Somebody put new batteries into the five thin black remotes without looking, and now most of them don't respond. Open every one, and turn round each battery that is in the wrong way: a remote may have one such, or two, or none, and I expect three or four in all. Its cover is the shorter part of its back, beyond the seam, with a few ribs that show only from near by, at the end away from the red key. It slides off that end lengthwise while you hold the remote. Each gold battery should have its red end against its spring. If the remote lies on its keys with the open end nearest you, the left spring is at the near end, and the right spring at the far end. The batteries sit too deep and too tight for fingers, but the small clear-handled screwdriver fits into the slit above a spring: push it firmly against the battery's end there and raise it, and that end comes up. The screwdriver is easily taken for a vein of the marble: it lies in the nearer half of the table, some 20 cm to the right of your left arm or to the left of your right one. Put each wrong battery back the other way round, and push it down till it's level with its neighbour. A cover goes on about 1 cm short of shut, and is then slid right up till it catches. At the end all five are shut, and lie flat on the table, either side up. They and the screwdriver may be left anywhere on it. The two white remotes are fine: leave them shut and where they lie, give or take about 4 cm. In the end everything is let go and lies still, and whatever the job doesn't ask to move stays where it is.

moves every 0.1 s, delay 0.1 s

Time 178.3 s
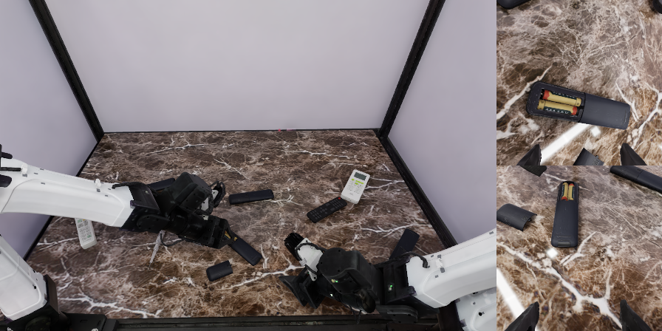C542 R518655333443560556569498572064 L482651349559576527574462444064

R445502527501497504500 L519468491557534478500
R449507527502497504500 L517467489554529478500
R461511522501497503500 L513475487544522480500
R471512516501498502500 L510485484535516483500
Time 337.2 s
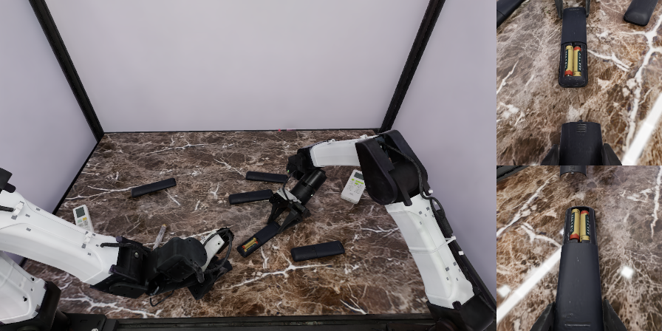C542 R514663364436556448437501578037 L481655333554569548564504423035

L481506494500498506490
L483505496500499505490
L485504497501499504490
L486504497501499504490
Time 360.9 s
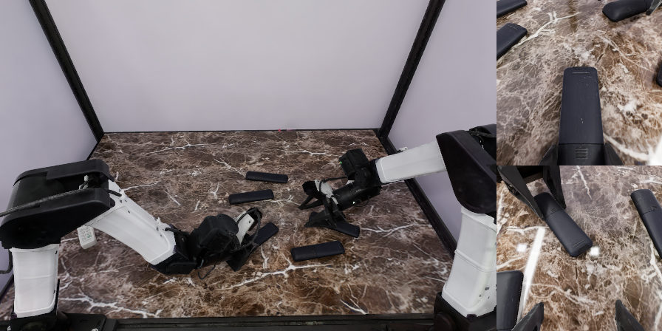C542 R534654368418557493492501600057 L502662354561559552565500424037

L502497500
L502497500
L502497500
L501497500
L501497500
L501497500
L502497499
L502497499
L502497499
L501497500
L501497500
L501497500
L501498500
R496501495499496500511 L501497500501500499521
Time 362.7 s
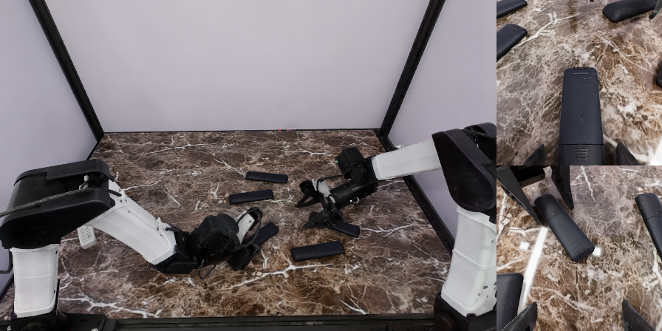C542 R531654367420558486484501599067 L502661355562558553565500424057

R482503478496471500500 L494488497507499491500
R479502480496469501500 L488496494507499493500
R479501480496469501500 L486501492507499495500
R478503481496472501500 L488501493507499495500
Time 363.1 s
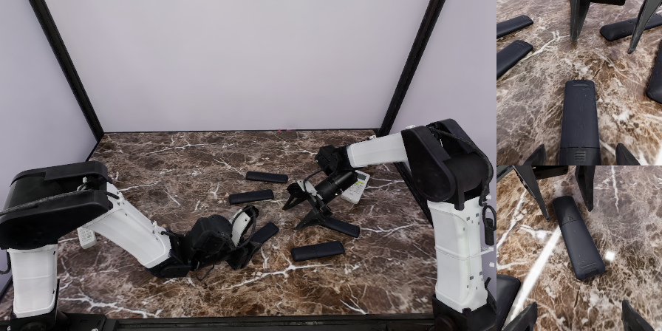C542 R523656367426558466458500591067 L501658354567550555565498424057

R478504483496475501500 L488502494506499495500
R480506487497481500500 L487508494505499498500
R481508489498486499500 L485515494503499502500
R485510488498491499500 L487518494502499504500
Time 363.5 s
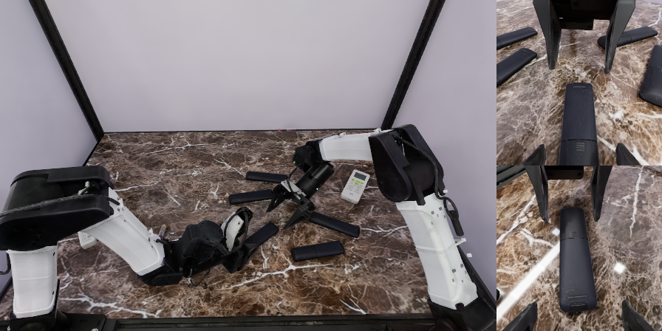C542 R515658367433557452440498580067 L500656352570543558565497424057

R486513489498493499500 L488519495501499505500
R492515489497496498500 L489520496501500505500
R496516490497497498500 L489519496500500505500
R500511491497498498500 L488520496500500506500
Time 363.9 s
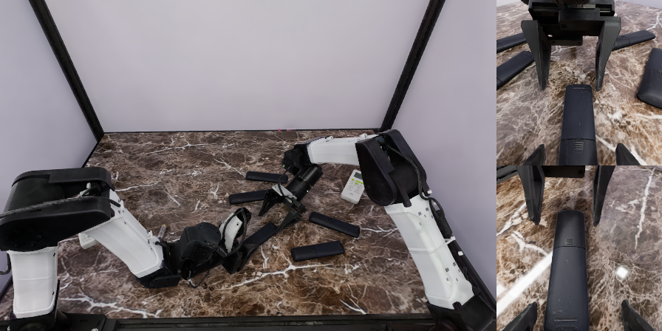C542 R511661365435556449437498577067 L500656352570541558565497424057

R501508493498498498500 L488520496500499506500
R501506493 L490518497500499505500
R501505494 L494511498500500503500
R501505494 L498503500
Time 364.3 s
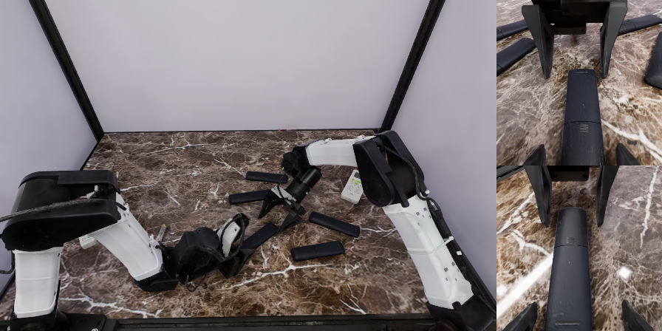C542 R511662365436556448437499577067 L497661351568546558565500424057

R501504494 L500497501
R501504494 L501497501
R501502495 L500498501
R501501496
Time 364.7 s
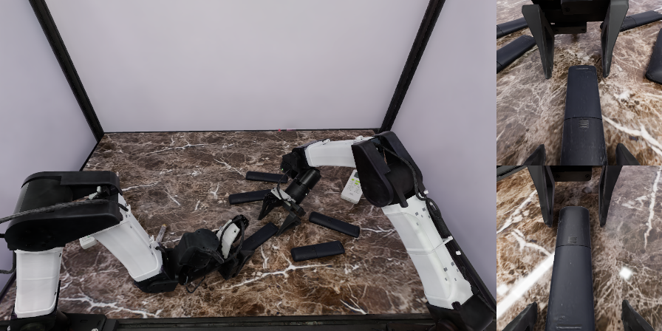C542 R511663364437556447436499577067 L497661351568545558565500424057

R502501498
hold
hold
hold
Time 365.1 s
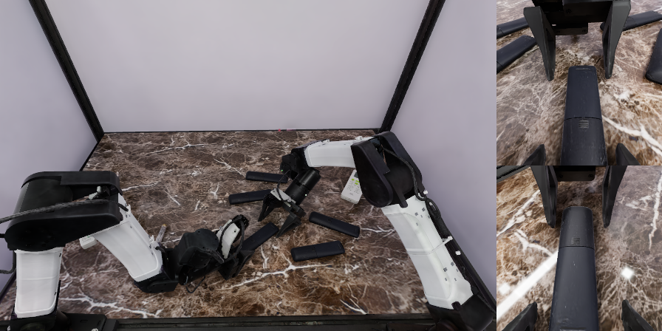C542 R511663364437557446435500576067 L497661351568545558565500424057

hold
hold
R502501498500501500460 L501499498500500500460
R503501497500501500460 L502499498500500500460
R503501497500501500460 L502499499500500500460
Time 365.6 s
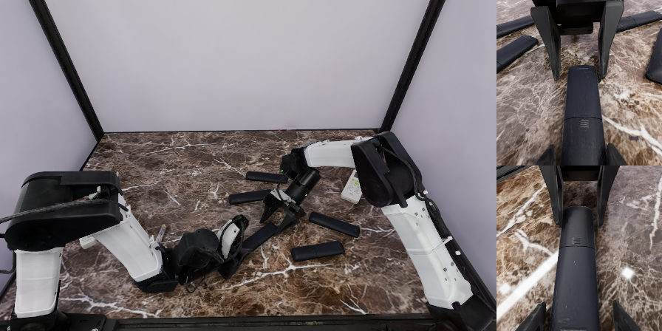C542 R511663364437557446435501576037 L497661351568545558565500424036

R503501497500501500463 L501499499500500500464
R503501497500501500463 L501499499500500500464
R503501497500500500463 L501499499500500500464
R503501497 L501499499
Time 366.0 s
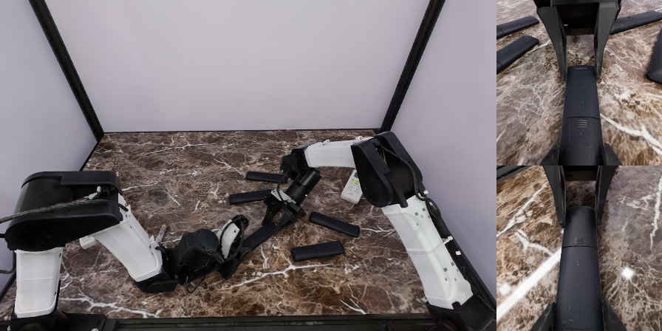C542 R511663363437556446435501576037 L497661351568545558565501424036

R503501497
R503501497
R503501497
R503501497
R503501498 L494498493498500503490
R503501498 L487496486496499506490
R503501498 L480496480495499508490
R503501501 L474496477494499510490
R507502507503501497490 L472499477494498511490
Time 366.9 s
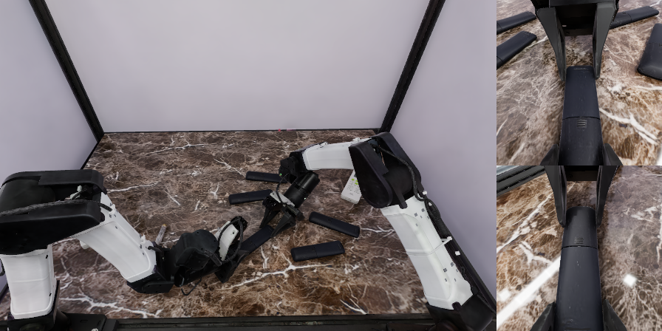C542 R508662359436551443434501575037 L494658346566550556565500424036

R512504513505502495490 L469502477494498513490
R516508517506502494490 L466505476494498514490
R520512521508502492490 L462510474494499516490
R520512522508503493490 L463511475494499516490
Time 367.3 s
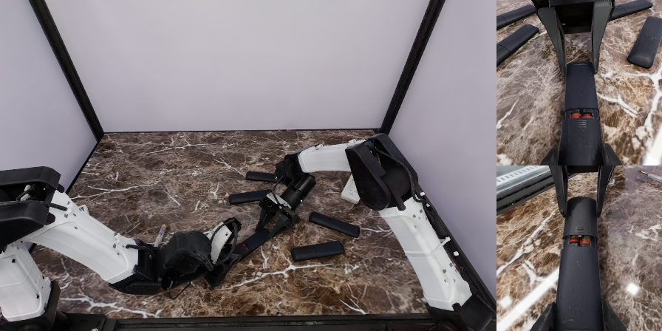C542 R509663359437553443434502575037 L488655339563557553563502423036

R508502513504502498490 L467511484494497514490
R501501505504500499490 L469514489495496514490
R500500504503500499490 L474516494496496512490
R500500503503500499490 L477514495497496510490
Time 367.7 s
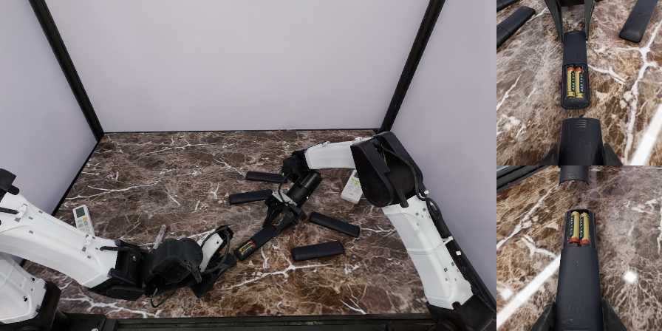C542 R511663362437555445435502576037 L483654334558564550563504422036

R499500503 L479512496497496509490
R499500502 L481509495498497508490
L482507496498497507490
L483507496498497507490
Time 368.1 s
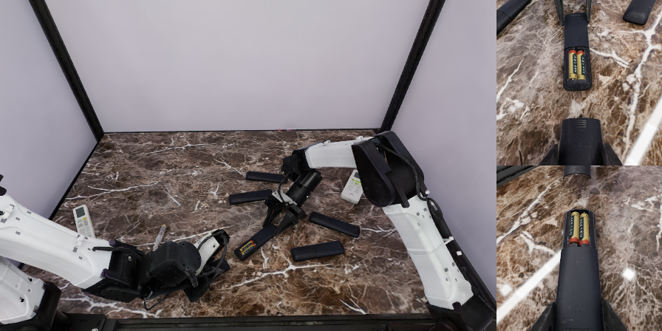C542 R512663362437556446435501576037 L479655332555568549563505423036

L482508496498497507490
L484508497498497506490
L487508499499497505490
L489508501500497505490
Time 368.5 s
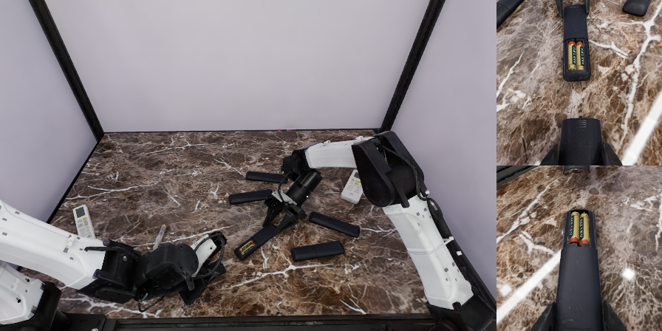C542 R511663362437556446435501576037 L477654331553570548563506423036

L490508502500497504490
L491508502500497504490
L492507503500497503490
L492507502500497503490
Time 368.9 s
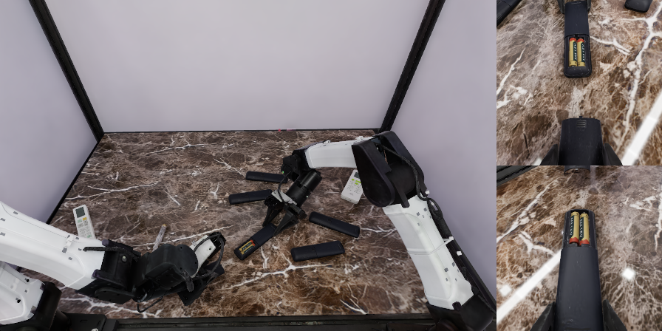C542 R511663362437556446436501576037 L476655331551571549564507423036

L494506502500498503490
L496504501
L498503501
L499502500
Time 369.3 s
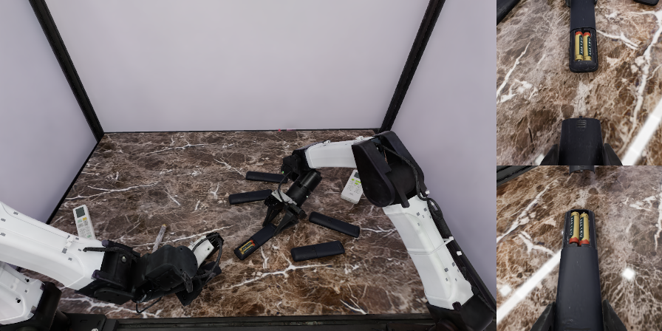C542 R511663362437556446436501576037 L475656331549572550565508424036

L500502500
hold
hold
hold
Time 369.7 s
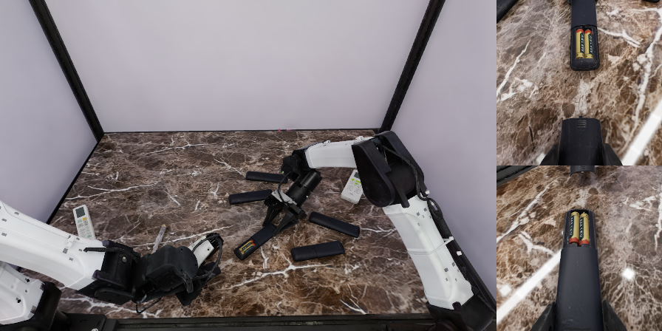C542 R511663362437556446436501576037 L475657331548572550565509425036

hold
hold
R500489498499501497490 L505494499500503497506
R501479497498502494490 L509489498499505496500
R501470495500507482490 L515483498499509490500
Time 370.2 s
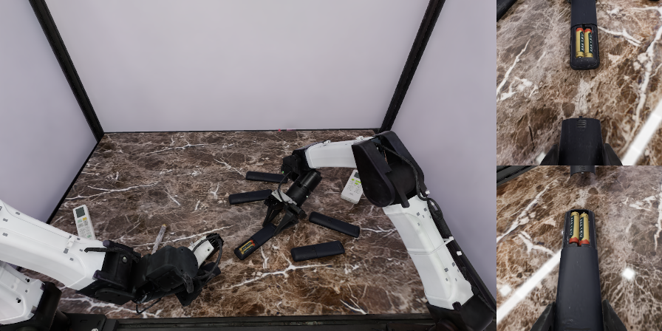C542 R512663363438557447436502577037 L475657331548572550565508424036

R500463494502512472490 L522477498500513485500
R492453493509522466490 L525473502502516479500
R483446492514531466490 L527472504505518475500
R477448491518542474490 L523478504506518476500
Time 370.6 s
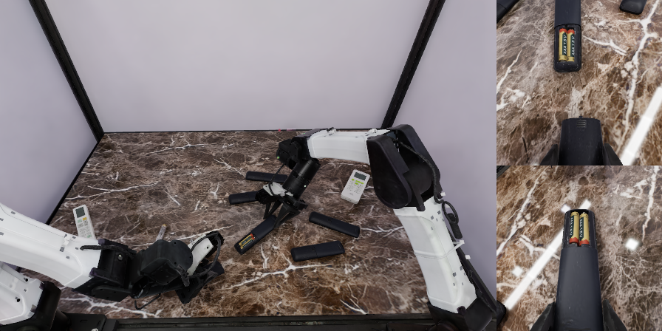C542 R511653363452579463448509585037 L477655332560567544558501419036

R474452496521549483490 L521481504508517477500
R477466497519556496490 L520483504509516479500
R477476500519559506490 L519485503510515480500
R477488498516557517490 L519483503511515480500
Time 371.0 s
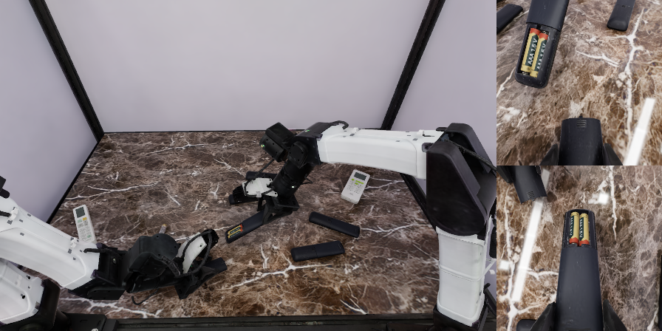C542 R506642357458591502489493599037 L478657334572557540550498413036

R475492497514554526490 L520480503512514479500
R474497498511548532490 L517486502510512483500
R475499500509544536490 L514491501509510486500
R475499502508538538490 L511493500507508489500
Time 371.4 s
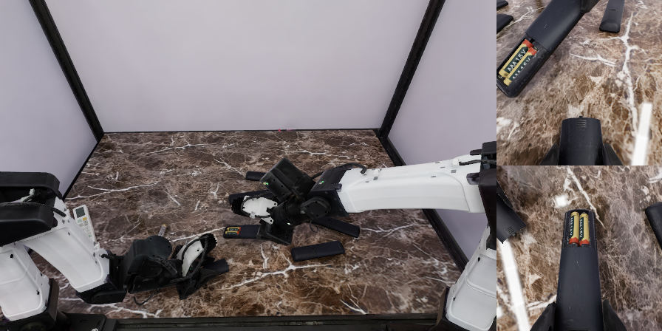C542 R505649350455583533535483592037 L479661335578550537543499410036

R476499502506533538490 L509494501506506490500
R477500500505527536490 L507495500504505492500
R478503499504523533490 L505500498503505496500
R481513495502516524490 L503499497502504498500
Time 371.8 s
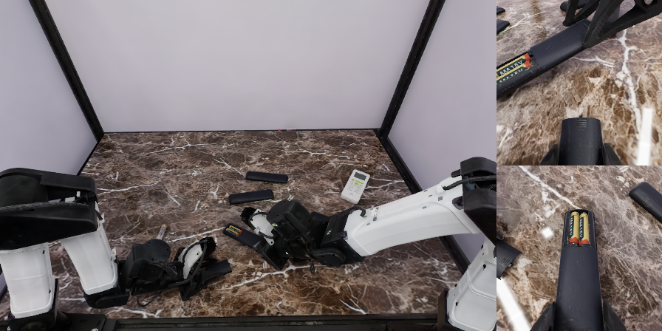C542 R503655347448568551563490577037 L480662336581544537542500409036

R486521492500510516490 L502499497501504499500
R489516494500505511490 L501499497501504499500
R493515496499502506490 L501499497501504499500
R496512496499501503490 L501499496501504499500
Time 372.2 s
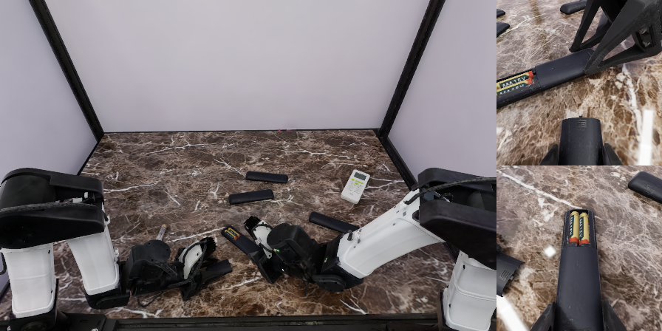C542 R501661346445562556570497572037 L480662336582544537542500409036

R497510496 L501499496501504499500
R498509495 L501499497500504499500
R499509495 L502499498
R499509495 L501499498
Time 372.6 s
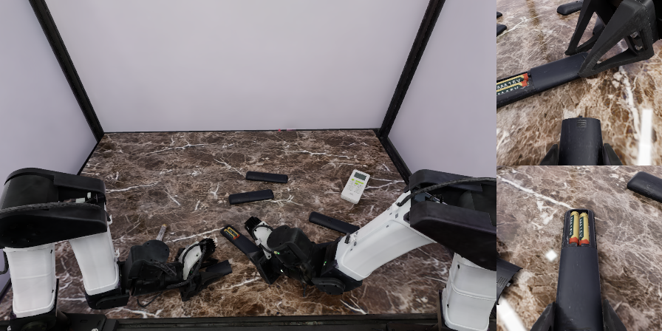C542 R501661346445561557571499571037 L480662335583543535539500408036

R499509495 L501499498
R499508495
R500508495498498498490
R501507495498498497490
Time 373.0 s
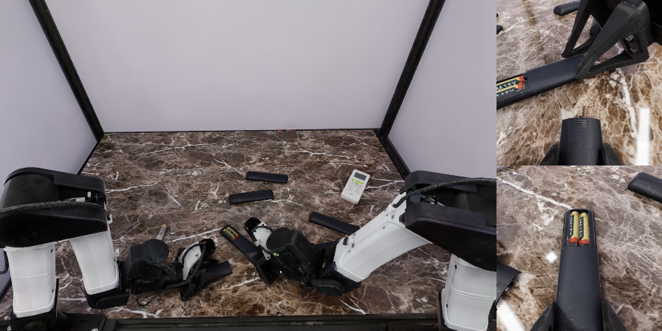C542 R500662346444560557571499570037 L481662335584543534538500407036

R501506496498498497490
R502507495498498497490
R502506496498498497490
R502506496498498497490
R502506497498499497490
R502506496498499497490
R502506497499499498490
R501504497
R501504497
R501504497
R501504498
R501504498
R501504498
R501504498
R502504498 L501499501500499500522
R502503499 L501499501500499500522
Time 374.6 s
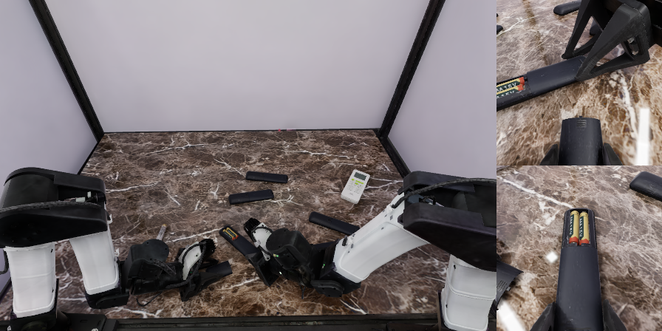C542 R500662346444560557571499571037 L481662335584543534538500407042

R502502499 L501499501500500500516
R502502499
R502502499
R502502499
R502502499 L498503498499500503500
R502502499 L495506497498500507500
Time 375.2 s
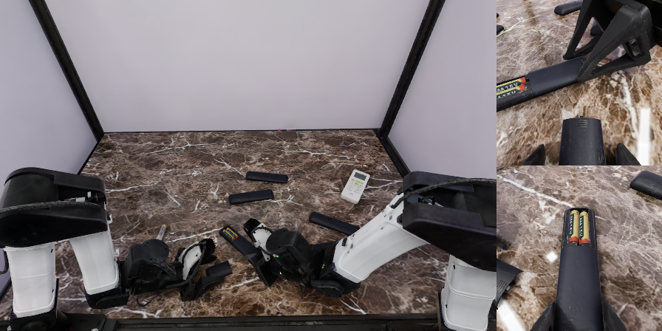C542 R500662346444560557571499571037 L480663335583544534538500408057

R501502499 L489502496496501509500
R502502499 L484500495494501511500
R502502499 L475497499491498513500
R501502499 L466500501488495516500
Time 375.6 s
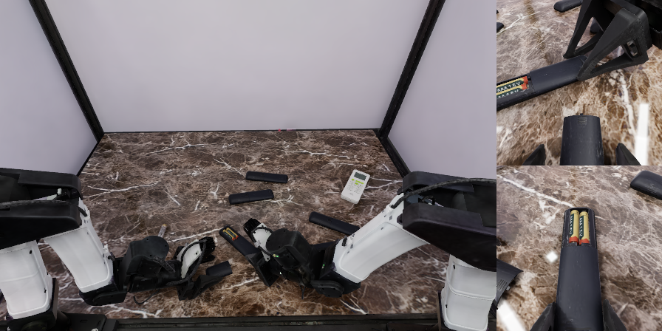C542 R500662346444560557571499571037 L479658334581548534538500408057

R501502499 L459506504484492520500
R501502499 L457510502481490522500
R501502499 L457513501476488524500
R501502499 L458512501474486524500
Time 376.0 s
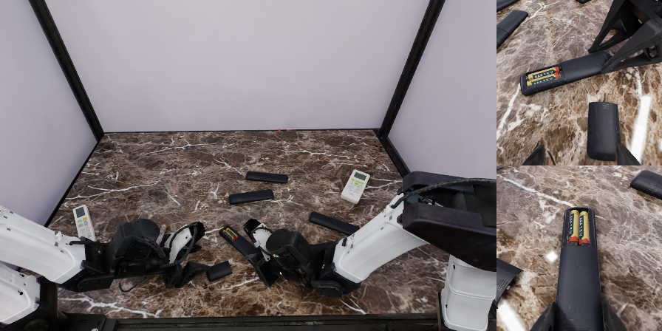C542 R500663345444560557571499571037 L469654339571560536548496412057

R501501500 L454511501470483526500
L450510499468480528500
L447507498463476530500
L445504497461472530500
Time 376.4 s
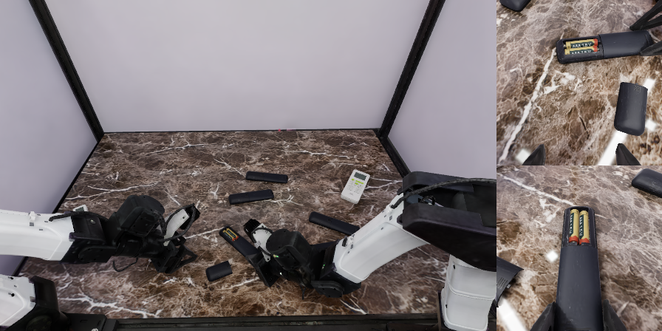C542 R500663345444561556570499571037 L460652344550581532565489425057

L445504498458469531500
L445506496456467532500
L448506495457467530500
L452503495458467528500
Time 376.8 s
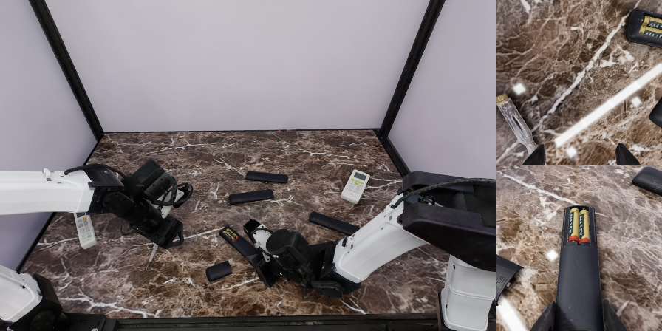C542 R500663345444561556570499571037 L448651351520597512588488455057

L460504497463471523500
L467504499468474519500
L476508496475481514500
L483509495481487510500
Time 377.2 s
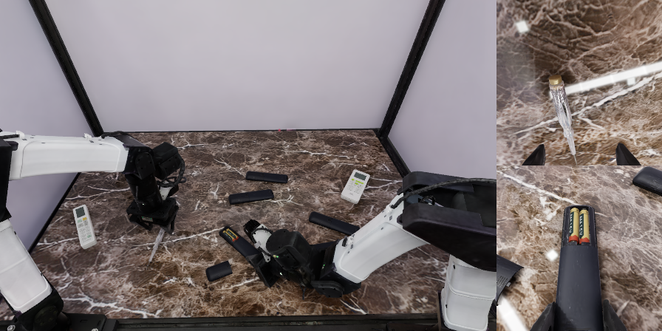C542 R500663345444561556570499571037 L440654358502599489598496483057

L488506490487492506500
L492501489490495504500
L494497489493497502500
L495497490493497502500
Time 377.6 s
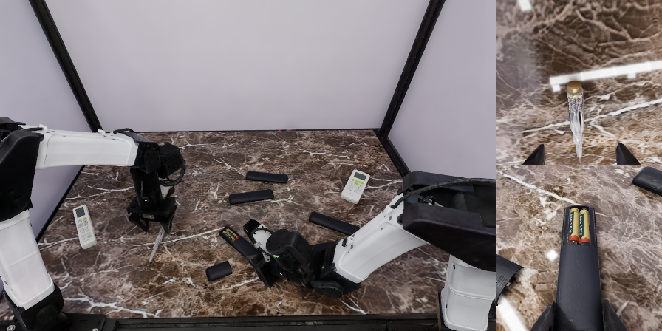C542 R500663345444561556570499571037 L438656357499599483599499487057

L495497491494497502500
L495497491494497502500
L496498492494498502500
L497499494496499501500
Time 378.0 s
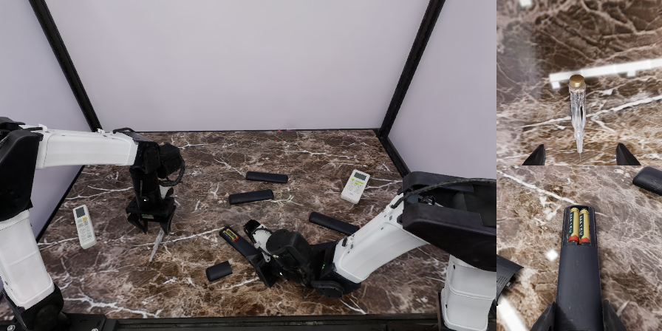C542 R500663345444561556570499571037 L438655356499598480599499489057

L498500496497500501500
L499501497
hold
hold
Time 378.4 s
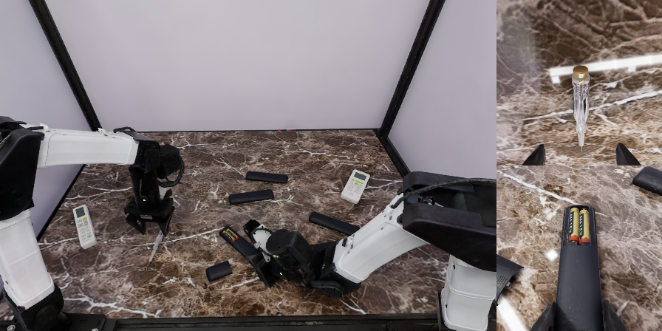C542 R500663345444561556570499571037 L437655355498597477599500490057

hold
hold
L502507505502500499476
L504513510503500498476
L504520509503500498485
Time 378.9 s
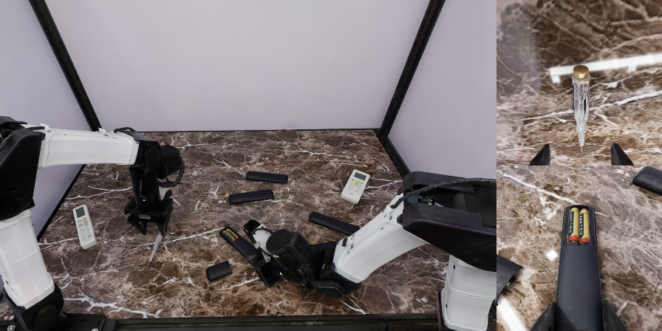C542 R500663345444561556570499571037 L437656355498597477599500490034

L502525507502500499500
L499524502
L497521498499501501500
L497514498
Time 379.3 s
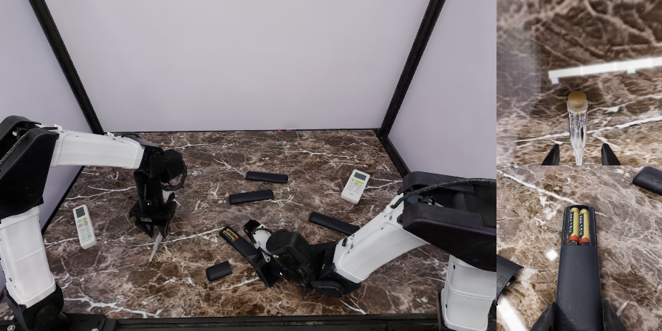C542 R500663345444561556570499571037 L438661356498597477600500490034

L498509500
L499506500
L498505500
L498505499
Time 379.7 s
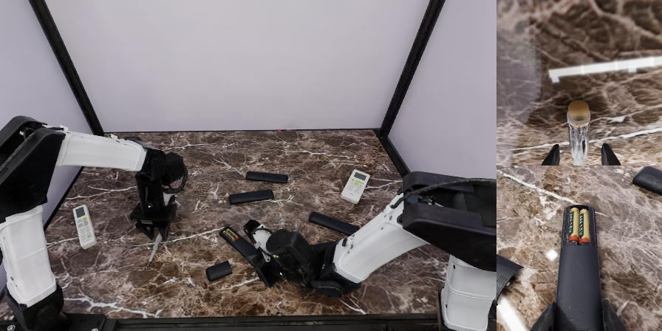C542 R500663345444561556570499571037 L438663357498597477600500490034

L498504499
L498504499
L498502499
hold
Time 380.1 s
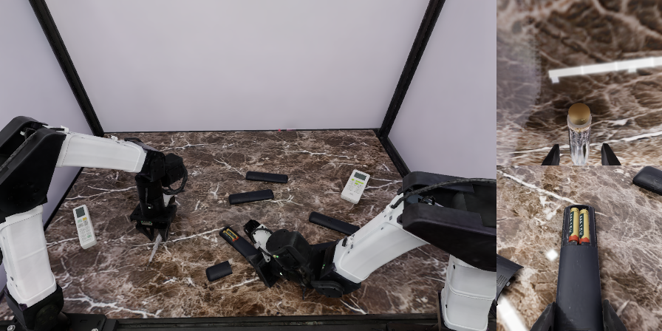C542 R500663345444561556570499571037 L438664356498597477600500490034

hold
hold
hold
hold
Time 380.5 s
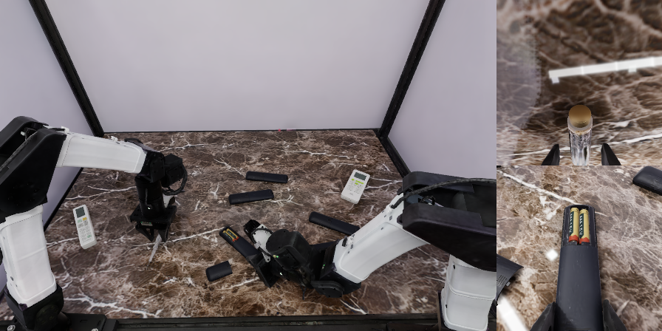C542 R500663345444561556570499571037 L437664356498597477599500490034

L499499500501501500466
L498499500501503500466
L498499500501502500483
L499499500500502500488
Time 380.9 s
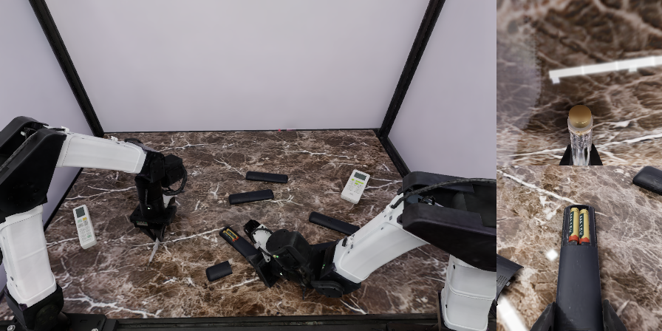C542 R500663345444561556570499571037 L437664356498597477599500488012

L499499500500501499488
L499499500500501500488
L498490498
L497481495498500502490
